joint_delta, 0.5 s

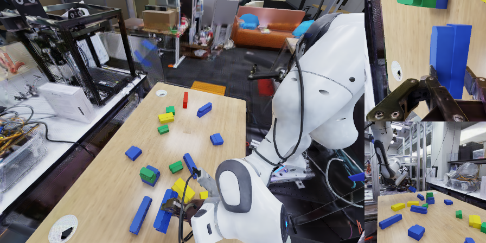R joints 25 14 20 -129 -89 141 35, 498 366 124, 72 -10 -69, -68 8 -73, 39. Camera 452 489 696, 10 -69 -72, -98 -18 4

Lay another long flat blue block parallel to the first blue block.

R537629496577410427602462
